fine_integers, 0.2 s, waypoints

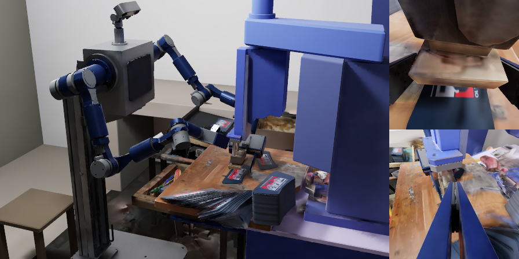R 496 -99 187, 32 80 -50, 93 -37 0, 0. L 525 64 22, 0 -85 -52, -100 -3 5, 86. Camera 949 -1676 846, -32 88 -34, 94 34 0
49593,-9915,18716,-19262,-13022,-11065,0,52483,6387,2231,16383,-15507,8692,8577

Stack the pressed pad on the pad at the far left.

49357,-9739,18263,-19238,-13012,-10970,0,51805,6484,1946,16478,-15500,8641,8600
